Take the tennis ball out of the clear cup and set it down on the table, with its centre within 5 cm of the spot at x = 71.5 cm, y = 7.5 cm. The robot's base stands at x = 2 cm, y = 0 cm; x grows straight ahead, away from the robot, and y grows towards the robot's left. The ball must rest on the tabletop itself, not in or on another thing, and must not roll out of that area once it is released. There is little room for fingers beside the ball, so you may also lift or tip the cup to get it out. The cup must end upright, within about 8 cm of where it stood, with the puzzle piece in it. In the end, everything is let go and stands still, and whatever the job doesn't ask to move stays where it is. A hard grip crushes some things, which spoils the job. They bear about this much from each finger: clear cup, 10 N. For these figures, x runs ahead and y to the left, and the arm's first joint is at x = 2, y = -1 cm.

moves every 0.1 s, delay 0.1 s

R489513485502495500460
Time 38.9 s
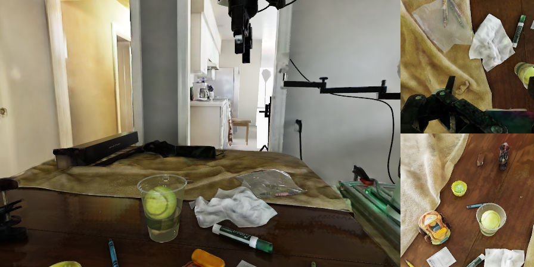C510 R524480403500599486463487408089e634403365

R478526470504490501460
R467539456506486501460
R462546450507484501460
R462547450508484501460
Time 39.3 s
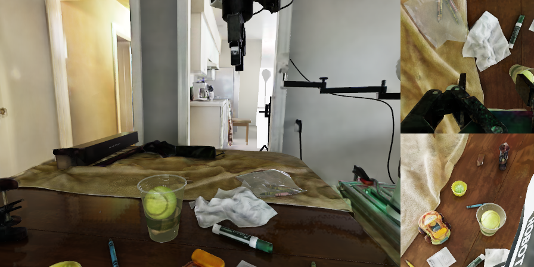C510 R518487394500599489472489405060e631402365

R462547453508485501460
R462545455509485501469
R461544456509485501479
R461544455508485501489
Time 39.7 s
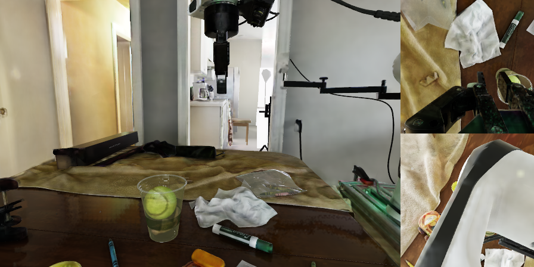C510 R508500378501600496489496401019e621402365

R460544454508485501500
R459543455507487501500
R457540456507488502500
R457537458505491501500
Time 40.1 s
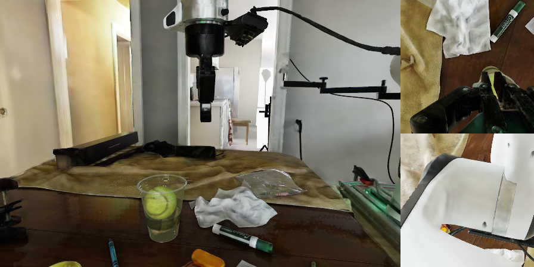C510 R498514364500600503505503400013e608402364

R457535459504493501500
R459531463503497501500
R461529466
R466524470
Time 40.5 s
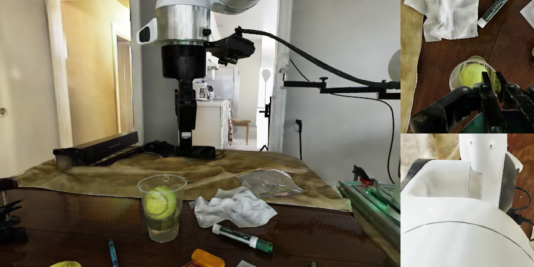C510 R489525351499600507513507401013e595405363

R469521474
R476512483
R482506491
R487501496
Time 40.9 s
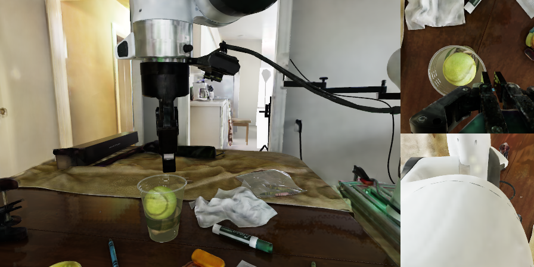C510 R483531344500600507513507401013e586409361

R490498499
R492497499
R493497499
R495498499
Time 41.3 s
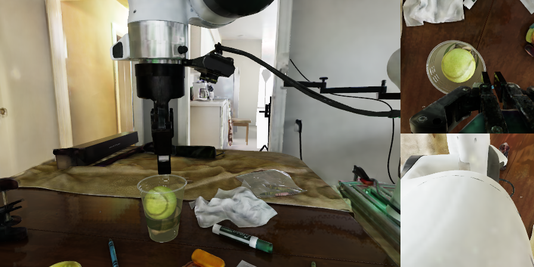C510 R481531344499600508512508401013e584410361

R497500499
hold
hold
hold
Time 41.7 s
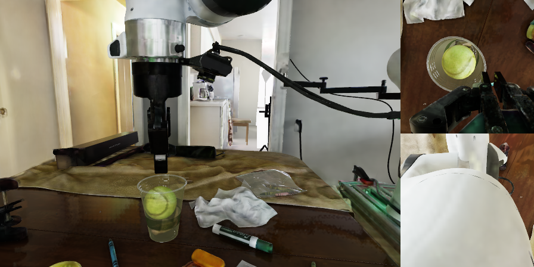C510 R480531344498600508512508401013e584410361

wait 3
R500509501499500500500
R500519502
R499526503
R499530505498500500500
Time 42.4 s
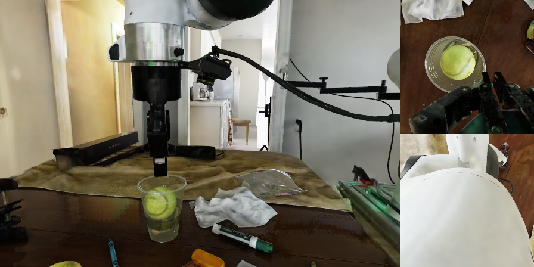C510 R480533343499600508512508401013e582411361

R500529507
R501525508
R502517508
R502513507
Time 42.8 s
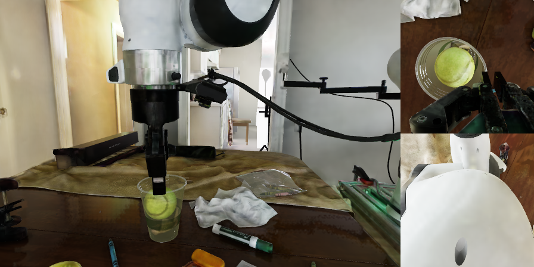C510 R479541344499600506512506401013e578413362

R503511507
R504514508
R504516508
R505519509
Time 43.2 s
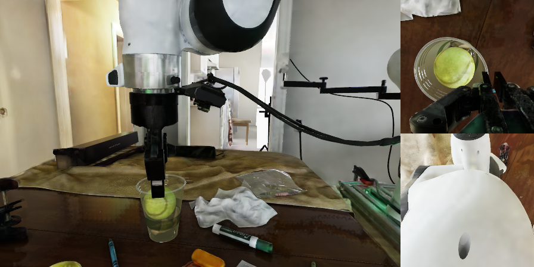C510 R478542343499600506512506401013e577413362

R505521509
R505523510
R506523510
R506523510
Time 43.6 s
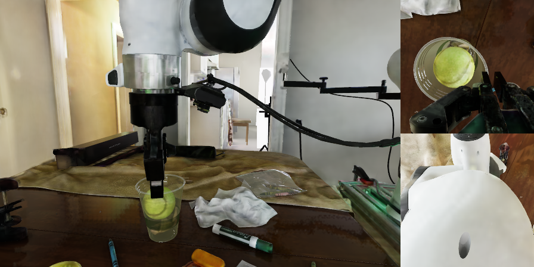C510 R478542343498600506512506401013e577413362

R506523510
R507523510
R507523510
R507523510
R507523510
R507523510
R507515509
R507507509
R507499508
R507491508
R508492508
R508492508
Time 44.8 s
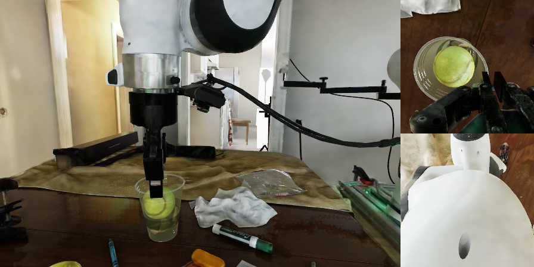C510 R478542343497600506512506401013e577413362

R508493507
R508493507
R508493506
R508493506
R508494506
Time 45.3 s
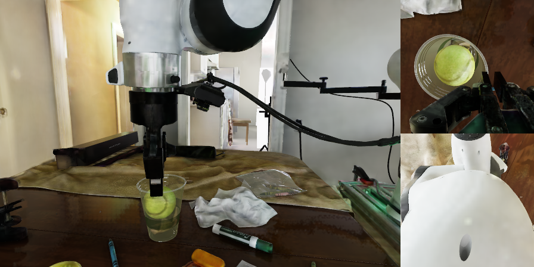C510 R478541344498600506512506401013e578413362

R507496504
R506498502
R505501500
R503502499
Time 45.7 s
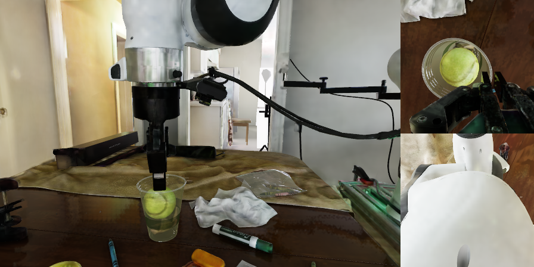C510 R479540346498600507512507401013e579412362

R501502499
R500501499
hold
R498500499
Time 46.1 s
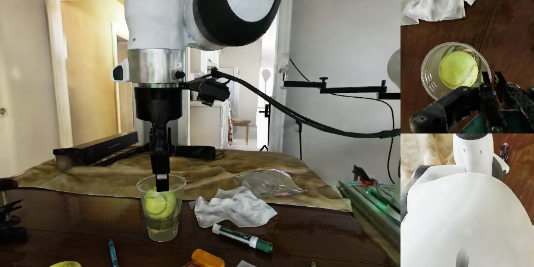C510 R480540345499600506512506401013e579412362

R498500499
R498500499
R498500499
R498500499
R498500499
R498500499
R498500499
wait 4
R499503501
R499506502501500500500
R499507502
R498510502
R498513502
R498514503
R499516503
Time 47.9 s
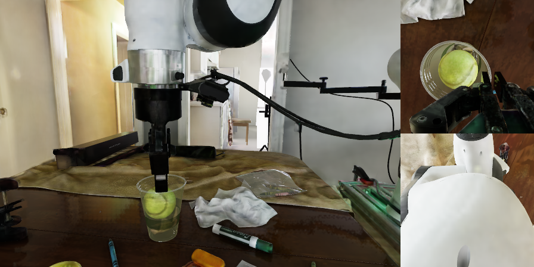C510 R479541345498600506512506401013e579412362

R498516503
R498515503
R498515503
R498516503
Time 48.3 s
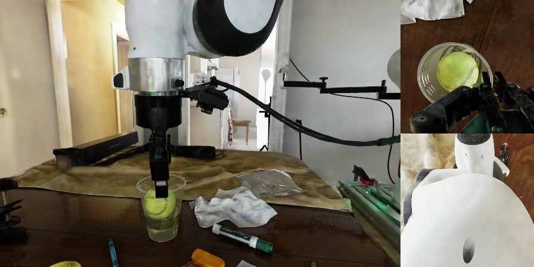C510 R479543346499600506512506401013e578413362

R498515503
R499512503
R499509503
R498507503
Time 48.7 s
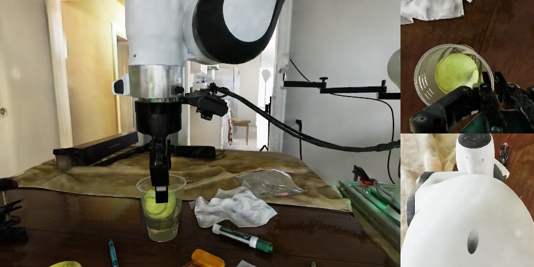C510 R479546346499600505512505401013e576414362

R498506503
R498506503
R499506502
R499505501
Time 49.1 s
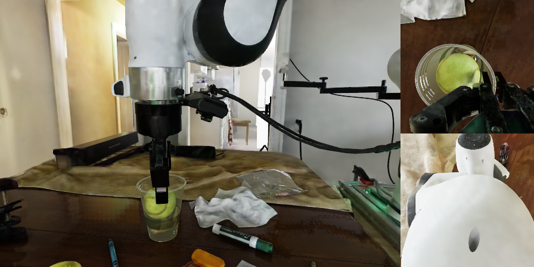C510 R479546346499600506513506401013e576414362

R499503500
hold
hold
R499498499
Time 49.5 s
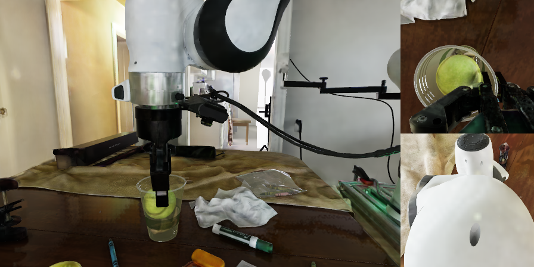C510 R479548346499600507512507401013e575415362

R499498500
R499498500
R499498500
R499498500
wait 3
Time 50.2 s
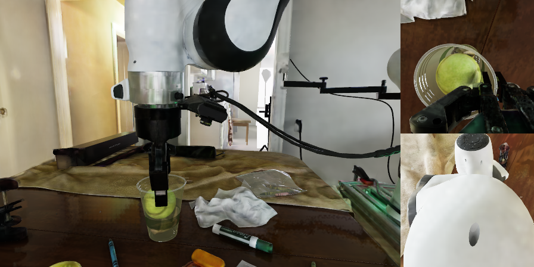C510 R479547346498600507512507401013e575415362

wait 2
R500496505496500499500
R499493510490500498500
R498490515485499498500
R498488520482499497500
R499488521480498497500
R501488520479498497500
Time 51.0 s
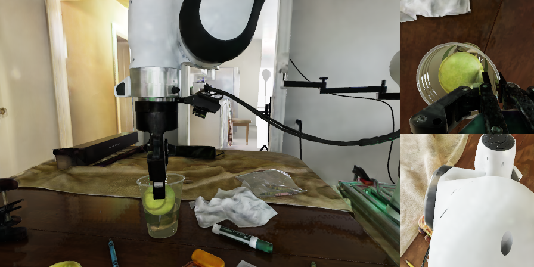C510 R477546351500600495511495401013e575415366

R502490518478498496500
R502491517477498496500
R500494514477498497500
R497496512476498497500
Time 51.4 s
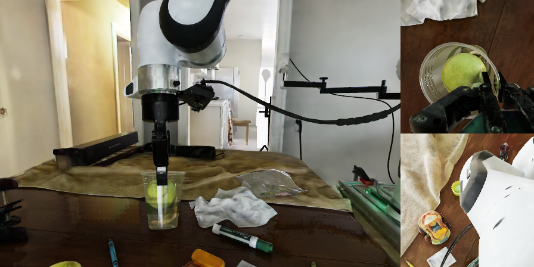C510 R478543359502597476510476404013e576415372

R496499509476498497500
R494501508476498497500
R493502508475498498500
R491502508475498498500
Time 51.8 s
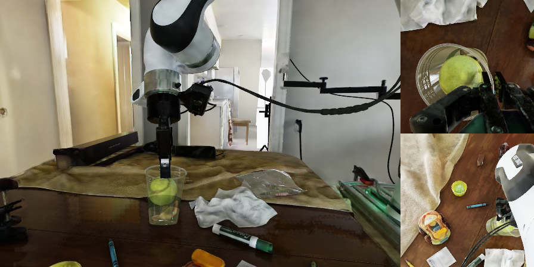C510 R478542364506590457509457410013e574417379

R491502509475499498500
R490502509475499498500
R489502509475500498500
R488503509474501498500
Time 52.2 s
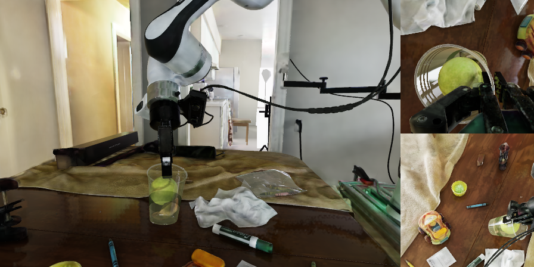C510 R478544369509579440507439421013e569424388

R488503508475501498500
R488503507477501499500
R488502505480501499500
R488500501485501500500
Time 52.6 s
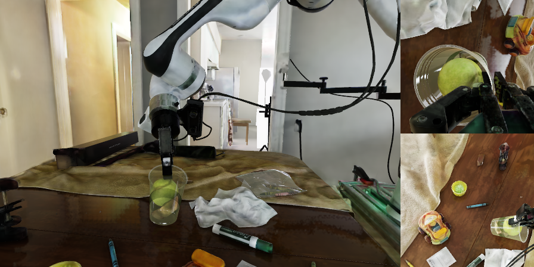C510 R478545374511566425503425434013e565432396

R489500499487501501500
R490500499486501501500
R491500500485501500500
R491500502485501500500
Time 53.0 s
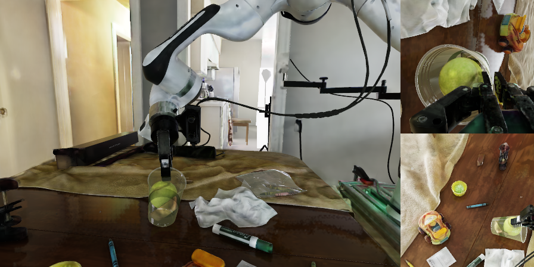C510 R477547375512558420501419441013e562438401

R491499502488501501500
R491497501490501502500
R492495498493501503500
R492494497494501503500
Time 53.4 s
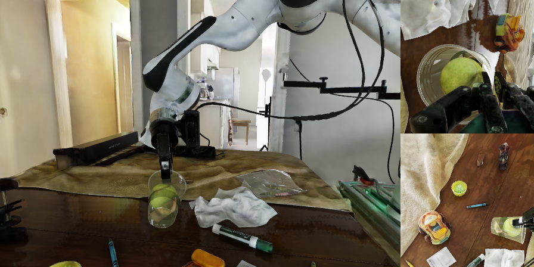C510 R477548376513552416499415447013e561443404

R493493496495500503500
R494493497495500503500
R495494498495501502500
R497496500496501501500
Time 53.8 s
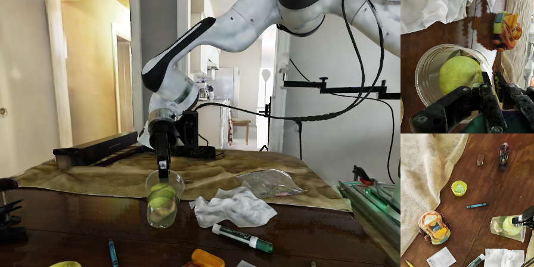C510 R475547375512550414500414449013e560444404

R499498501
hold
hold
hold
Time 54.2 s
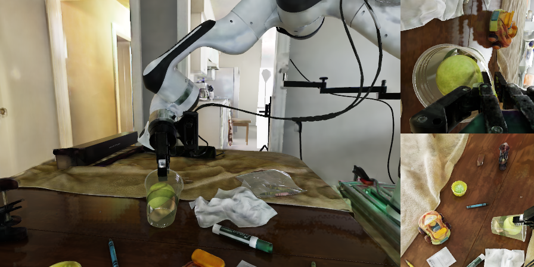C510 R475547376511548413500412452013e560445406

hold
hold
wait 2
R499502501498501497492
R497504502494502495492
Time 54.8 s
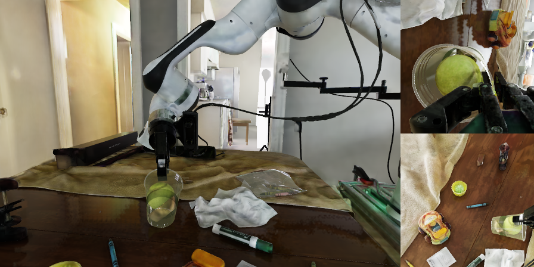C510 R475546375511548413501412452013e560445406

R495505504490502494494
R494507506487502495500
R494506507485502495500
R494503505485502496500
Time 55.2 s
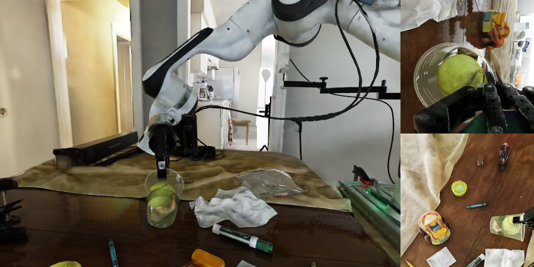C510 R475547375512539409497408460005e559451408

R494500503485501496495
R494498501485501497514
R494497501485501497500
R494497501485501496500
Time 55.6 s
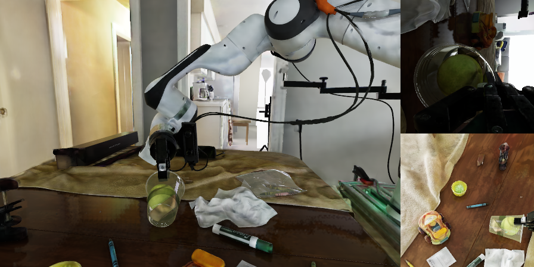C510 R475547376513525404495404474007e557460412

R494498502489501497495
R494500502493501497486
R495500501497501498488
R495498500
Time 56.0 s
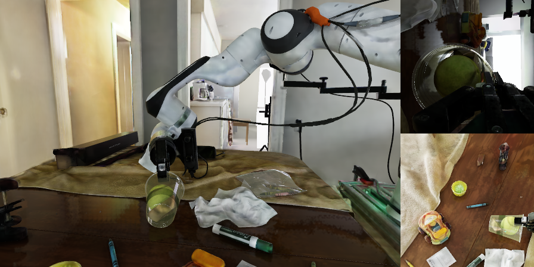C510 R474547376513515402494401484006e557468414

R496497500
R497497500
R498498501
hold
